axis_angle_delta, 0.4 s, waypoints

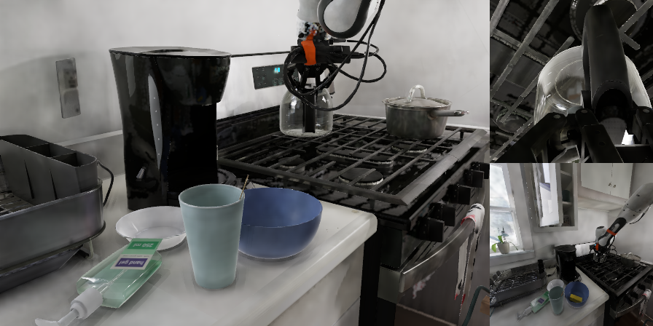R 571 -1 177, 22 -32 -92, 82 57 0, 30. Camera 28 989 334, 58 -76 -29, -80 -61 -2

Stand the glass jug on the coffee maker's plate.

position: -6.4 13.5 1.0; rotation: -0.03 -0.01 1.00 18.8; gripper: 0.0
